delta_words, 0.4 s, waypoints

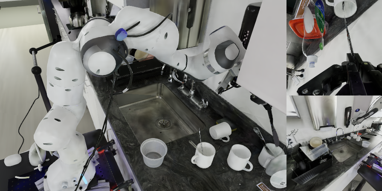R 474 478 599, 60 71 -37, 53 -2 84, 4. Camera 780, 0 59 81, 100 0 0

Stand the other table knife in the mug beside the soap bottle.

R right 13 down 39 away 1 tipaway 1 ccw 2 tipright 1 close 4
